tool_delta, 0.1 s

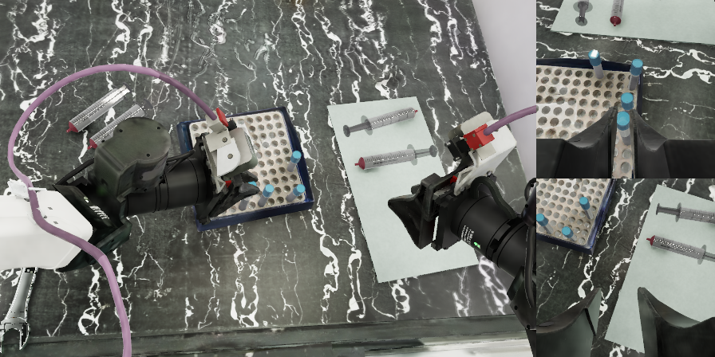R 260 537 231, -45 51 74, 86 1 52, 37. L 65 603 263, 91 25 32, 33 1 -95, 14. Camera 703, 13 90 41, 99 -14 0

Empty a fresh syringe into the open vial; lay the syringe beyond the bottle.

R500500500500500500499 L494499502500499499486
